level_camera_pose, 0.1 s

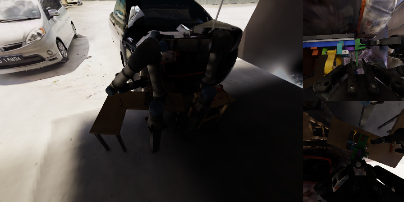R 30 562 1019, 1 100 0, -95 1 -32, 33. L -29 646 927, 88 -3 48, -1 -100 -5, 33. Camera 1448, 0 71 70, 100 0 0
R508640505501600500405501468033 L493661482588497548499400495033

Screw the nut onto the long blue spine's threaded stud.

R508641505499600500402499521000
